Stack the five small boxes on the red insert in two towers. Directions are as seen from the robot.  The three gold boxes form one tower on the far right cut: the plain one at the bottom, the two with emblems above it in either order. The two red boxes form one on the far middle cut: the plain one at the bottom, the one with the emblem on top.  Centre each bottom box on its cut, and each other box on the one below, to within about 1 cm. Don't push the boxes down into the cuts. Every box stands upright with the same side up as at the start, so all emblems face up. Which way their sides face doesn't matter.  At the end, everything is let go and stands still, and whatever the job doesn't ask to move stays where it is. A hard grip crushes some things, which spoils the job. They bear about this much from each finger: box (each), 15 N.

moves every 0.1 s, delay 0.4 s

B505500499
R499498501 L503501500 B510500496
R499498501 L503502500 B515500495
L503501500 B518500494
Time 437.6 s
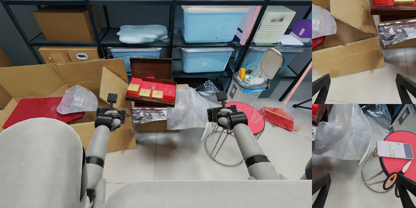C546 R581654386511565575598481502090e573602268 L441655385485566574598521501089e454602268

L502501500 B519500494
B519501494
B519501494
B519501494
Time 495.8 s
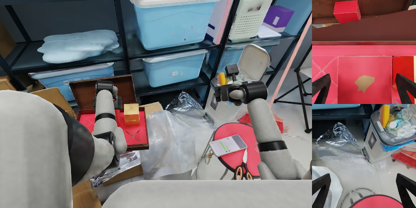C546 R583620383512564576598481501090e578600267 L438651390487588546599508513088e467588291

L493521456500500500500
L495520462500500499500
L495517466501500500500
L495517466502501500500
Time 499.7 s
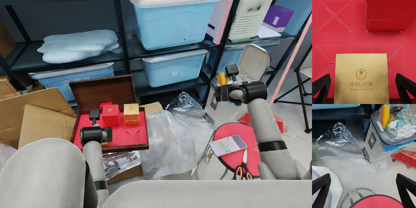C546 R583620383512564576598481501090e578600267 L430662353485581556599509513088e466612249

L500516499
L501510500
L501505499
L500500500501499500495
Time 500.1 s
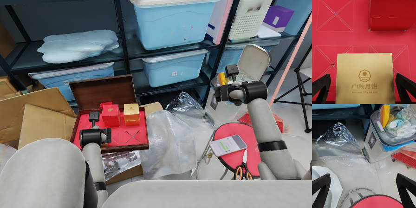C546 R583620383512564576598481501090e578600267 L429666353485581557599509513088e466612249

L500500500501499500495
L501500500500499500494
L501501499499499500494
L501500500499499499494
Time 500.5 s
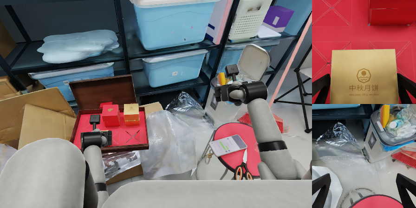C546 R583620383512564576598481501090e578600267 L429668353486581557599509512088e467612249

L501500500500500500495
hold
hold
hold
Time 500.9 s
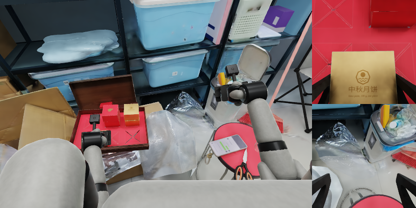C546 R583620383512564576598481501090e578600267 L429668353485581557599509513080e467612249

hold
L501489500
L502478500
L503459502
L504449504
L502464503
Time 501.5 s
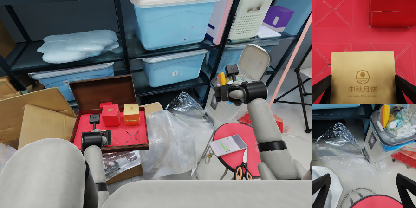C546 R583620383512564576598481501090e578600267 L429668353485581557599509514077e467612249

L500486501
L501497500
L501497501
L501497501
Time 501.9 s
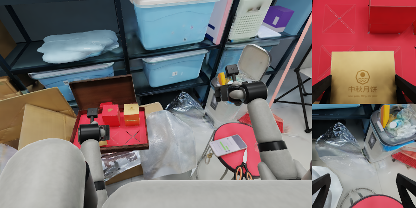C546 R583620383512564576598481501090e578600267 L430656352485581556599508515077e466612249

L501497500
L501497500
L501497501
L500497501
L500497500
L499497500
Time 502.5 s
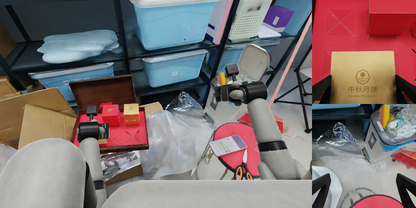C546 R583620383512564576598481501090e578600267 L430654352485581557599508514077e465611249

L499498500
hold
hold
L508494506
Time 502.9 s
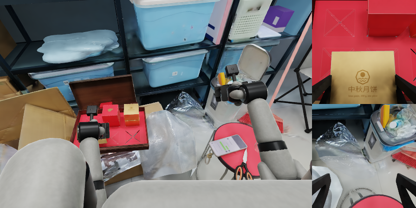C546 R583620383512564576598481501090e578600267 L430654353485581557599508514077e465611249

L517488513
L525483519
L525477524
L523479521
L523483522
